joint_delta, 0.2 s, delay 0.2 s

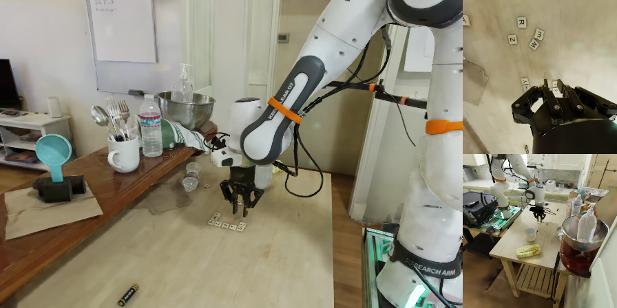R joints 0 7 -6 -146 1 154 -94, 457 -51 38, 1 -1 -100, -100 6 -1, 31. Camera 209 639 517, 36 -86 -37, -92 -40 4

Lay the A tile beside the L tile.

R481665438771572376787499
